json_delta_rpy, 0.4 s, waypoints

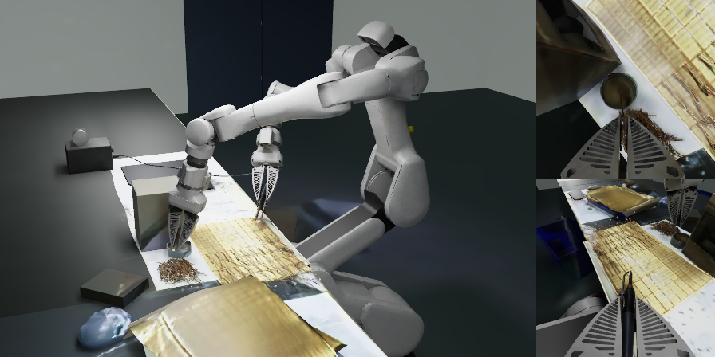R 352 -56 80, 34 63 -70, 88 -47 0, 22. L 673 136 59, 24 -8 -97, -76 61 -24, 9. Camera 975 1683 816, -32 -88 -34, -94 35 0

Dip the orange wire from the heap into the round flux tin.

{"right": {"grip": 0.00}, "left": {"position": {"x": -1.2, "y": 1.1, "z": -2.4}, "rotation": {"roll": -1.5, "pitch": 2.5, "yaw": -2.0}}}
